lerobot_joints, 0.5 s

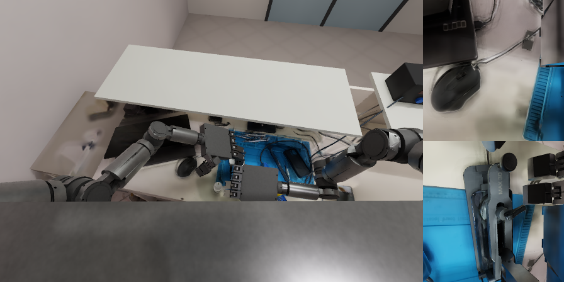R joints -42 85 91 51 -85 -88 -19, 178 -122 79, 15 1 -99, -78 -61 -12, 42, tips -107 -48 145, -121 -90 143, -99 -109 147, -51 -80 43, -35 -101 42. L joints -112 -111 -86 41 -44 -54 -78, 308 10 97, -6 49 -87, 72 -58 -38, 163, tips -105 7 160, -197 179 112, -175 203 110, -47 84 40, -29 104 40. Torso joints 36. Base. Camera 37 0 799, 47 0 -88, 0 -100 -1
{"right_j1.pos": -42.1, "right_j2.pos": 85.4, "right_j3.pos": 91.4, "right_j4.pos": 51.2, "right_j5.pos": -84.6, "right_j6.pos": -87.7, "right_j7.pos": -18.8, "right_grip.pos": 26, "right_thumb_x.pos": -107.4, "right_thumb_y.pos": -48.0, "right_thumb_z.pos": 144.9, "right_index_x.pos": -121.0, "right_index_y.pos": -89.8, "right_index_z.pos": 143.4, "right_middle_x.pos": -98.9, "right_middle_y.pos": -109.3, "right_middle_z.pos": 146.8, "right_ring_x.pos": -51.1, "right_ring_y.pos": -79.9, "right_ring_z.pos": 42.7, "right_little_x.pos": -34.7, "right_little_y.pos": -101.2, "right_little_z.pos": 41.6, "left_j1.pos": -112.1, "left_j2.pos": -110.9, "left_j3.pos": -85.6, "left_j4.pos": 40.6, "left_j5.pos": -43.6, "left_j6.pos": -54.4, "left_j7.pos": -77.6, "left_grip.pos": 97, "left_thumb_x.pos": -105.4, "left_thumb_y.pos": 6.9, "left_thumb_z.pos": 160.1, "left_index_x.pos": -197.4, "left_index_y.pos": 179.3, "left_index_z.pos": 112.2, "left_middle_x.pos": -174.6, "left_middle_y.pos": 202.5, "left_middle_z.pos": 110.1, "left_ring_x.pos": -47.0, "left_ring_y.pos": 83.9, "left_ring_z.pos": 39.8, "left_little_x.pos": -28.8, "left_little_y.pos": 103.6, "left_little_z.pos": 39.6, "t1.pos": 36.3, "forward.pos": 0.0, "left.pos": 0.0, "turn_left.pos": 0.0}

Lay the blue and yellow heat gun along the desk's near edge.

{"right_j1.pos": -36.6, "right_j2.pos": 92.2, "right_j3.pos": 84.2, "right_j4.pos": 24.0, "right_j5.pos": -103.7, "right_j6.pos": -95.8, "right_j7.pos": 11.0, "right_grip.pos": 27, "right_thumb_x.pos": -107.3, "right_thumb_y.pos": -46.9, "right_thumb_z.pos": 145.8, "right_index_x.pos": -124.3, "right_index_y.pos": -93.2, "right_index_z.pos": 145.4, "right_middle_x.pos": -102.5, "right_middle_y.pos": -113.0, "right_middle_z.pos": 147.9, "right_ring_x.pos": -51.2, "right_ring_y.pos": -80.0, "right_ring_z.pos": 42.6, "right_little_x.pos": -34.7, "right_little_y.pos": -101.3, "right_little_z.pos": 41.5, "left_j1.pos": -112.1, "left_j2.pos": -111.0, "left_j3.pos": -85.7, "left_j4.pos": 40.4, "left_j5.pos": -43.6, "left_j6.pos": -54.3, "left_j7.pos": -77.6, "left_grip.pos": 96, "left_thumb_x.pos": -105.0, "left_thumb_y.pos": 6.5, "left_thumb_z.pos": 160.1, "left_index_x.pos": -197.9, "left_index_y.pos": 179.8, "left_index_z.pos": 112.1, "left_middle_x.pos": -175.0, "left_middle_y.pos": 203.1, "left_middle_z.pos": 110.5, "left_ring_x.pos": -47.2, "left_ring_y.pos": 84.0, "left_ring_z.pos": 39.1, "left_little_x.pos": -29.0, "left_little_y.pos": 103.7, "left_little_z.pos": 38.8, "t1.pos": 36.3, "forward.pos": 0.0, "left.pos": 0.0, "turn_left.pos": 0.0}
